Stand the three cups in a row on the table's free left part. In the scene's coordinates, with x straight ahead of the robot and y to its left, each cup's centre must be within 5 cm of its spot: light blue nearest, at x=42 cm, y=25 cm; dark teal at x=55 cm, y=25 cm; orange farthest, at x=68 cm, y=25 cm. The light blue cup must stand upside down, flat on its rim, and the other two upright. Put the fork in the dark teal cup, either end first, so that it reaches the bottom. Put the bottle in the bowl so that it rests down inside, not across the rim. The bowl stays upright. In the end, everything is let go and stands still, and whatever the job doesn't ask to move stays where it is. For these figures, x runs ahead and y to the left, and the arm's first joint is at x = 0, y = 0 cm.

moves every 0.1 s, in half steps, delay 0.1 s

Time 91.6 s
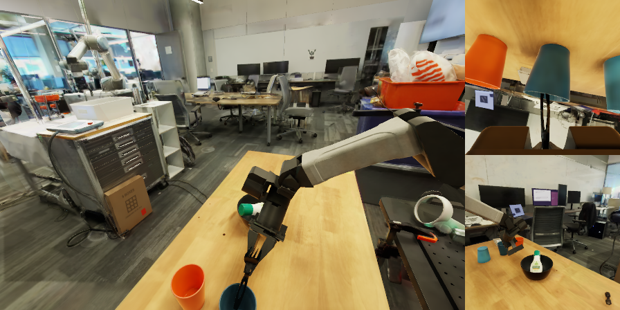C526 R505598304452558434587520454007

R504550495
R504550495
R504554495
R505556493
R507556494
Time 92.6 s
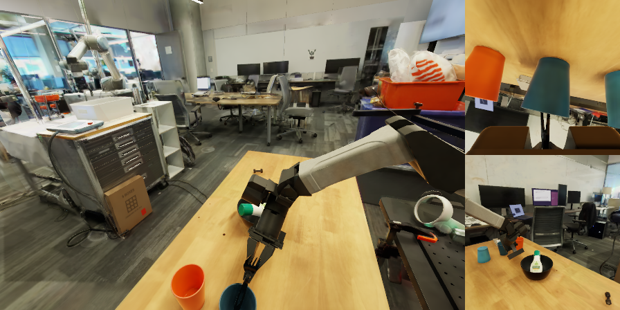C526 R504604304452557434587520454007

R507534494
R507524494
R502508496
R498496499
R497496501
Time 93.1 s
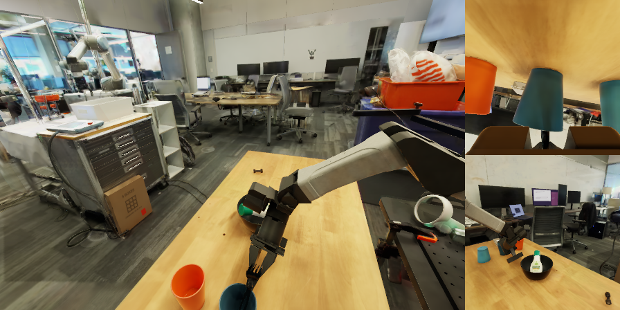C526 R505608304453557432587518454007

R498496499
R498496499
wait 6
R498498499502500501540
R497496501502500501540
R499498502502500501536
R499498502502500501515
hold
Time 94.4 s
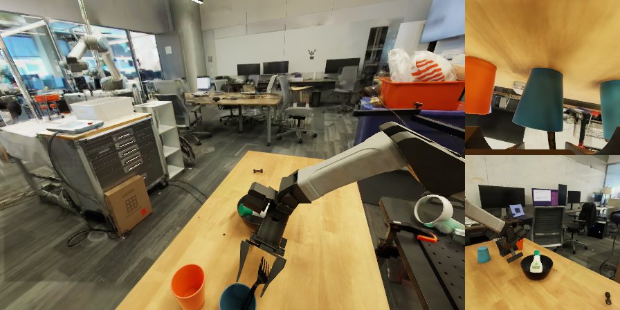C526 R505608304453557432587518455050

R499496502
R499496502
R498450504504500506500
R497404507505500513500
R506378507503500512500
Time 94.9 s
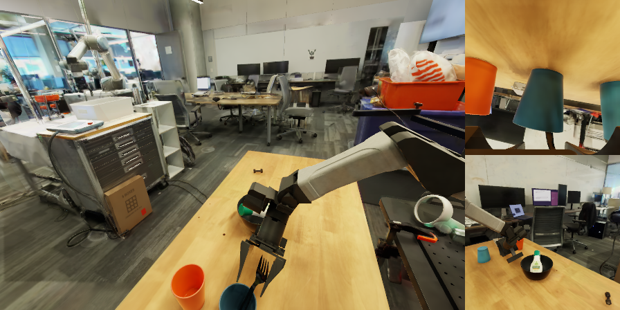C526 R505604304452557433587519455050

R516364507504500511500
R525392507500500504500
R533432504498500495500
R534480502493500486500
R536506503491500481500
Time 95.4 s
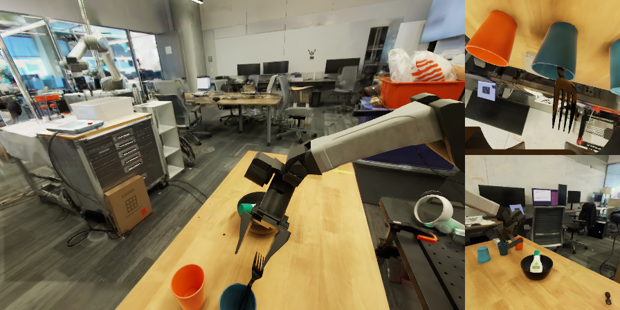C526 R506586303450556434586525456050

R531508505493500486500
R523502508495500491500
R516498509496500494500
R511494509
R509492508
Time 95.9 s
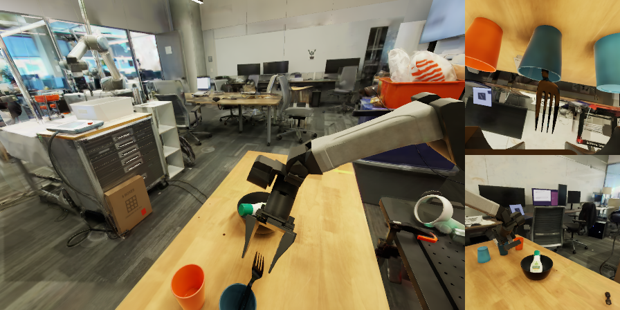C526 R509588303454558433588518455050

R509492510
R507492510
R504492506
R502490501
R500490496
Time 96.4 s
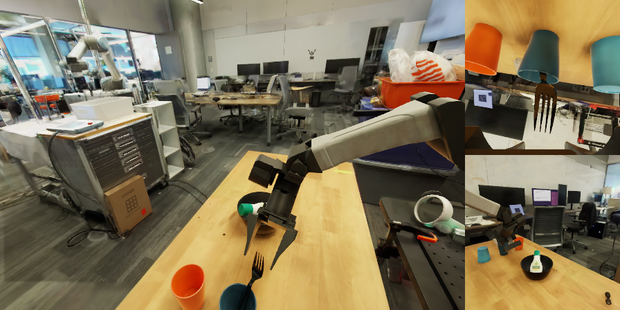C526 R510589305454558433587517455050

R500490496
R500492496
R499492497
R499494497
R499494497
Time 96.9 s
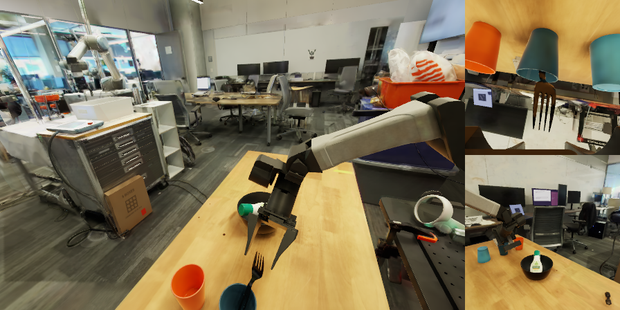C526 R510588304454558433588517455050

R499496497
hold
hold
hold
hold
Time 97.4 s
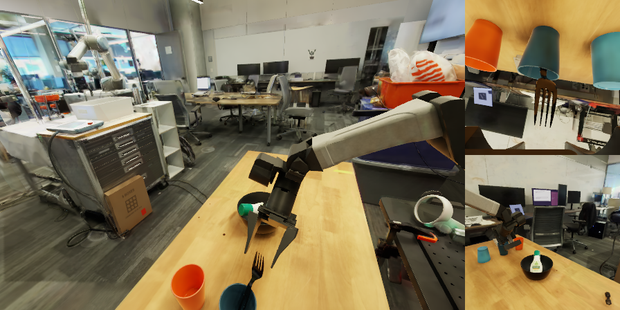C526 R510587304454558433587518455050

hold
hold
hold
hold
hold
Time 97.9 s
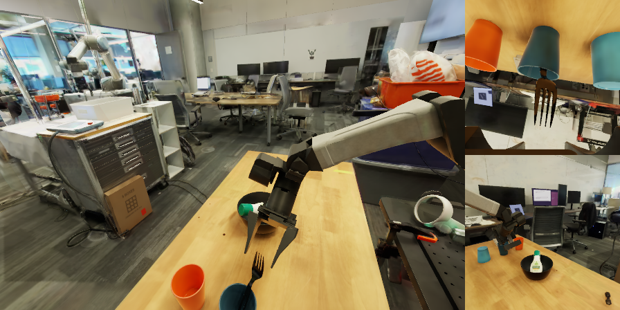C526 R510587304454558433587518455050

hold
hold
hold
hold
hold
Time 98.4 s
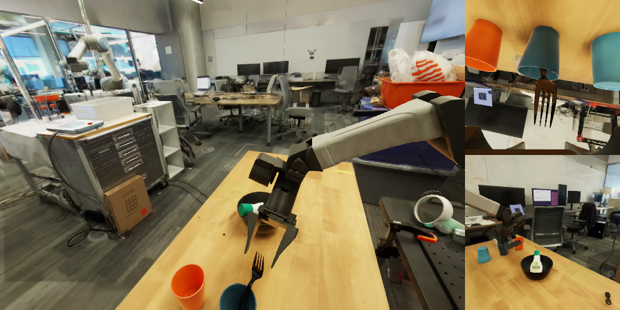C526 R510587304454558433587518455050

done
